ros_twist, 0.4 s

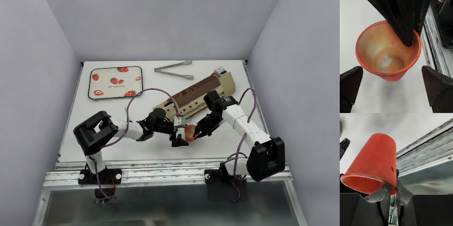R 162 -155 135, -8 30 -95, -76 -64 -14, 8. L 181 -115 102, -7 -97 -25, -100 5 8, 86. Camera -189 -6 958, 50 -3 -86, -1 -100 3

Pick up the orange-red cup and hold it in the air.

right_twist: {linear: {x: 0.000, y: 0.000, z: 0.000}, angular: {x: 0.00, y: 0.00, z: 0.00}}
right_gripper: {position: 0.000}
left_twist: {linear: {x: -0.022, y: -0.039, z: -0.016}, angular: {x: 0.02, y: 0.01, z: -0.11}}
left_gripper: {position: 0.087}
